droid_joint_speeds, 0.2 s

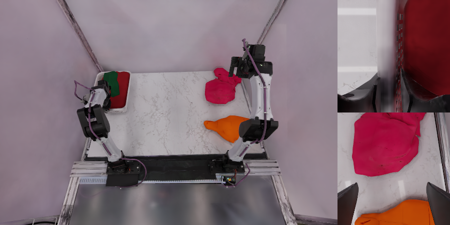R joints -8 102 120 -62 1 1, 441 -364 323, 72 -10 -68, -14 -99 0, 85. L joints 14 109 83 -54 -30 -74, 359 457 90, 2 52 -85, 100 2 3, 21. Camera -166 11 972, 49 2 -87, 0 -100 -3

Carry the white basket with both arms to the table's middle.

[0.00, 0.00, 0.00, 0.00, 0.00, 0.00, 0.00, 0.01, 0.02, 0.03, -0.03, 0.00, -0.03, 1.00]
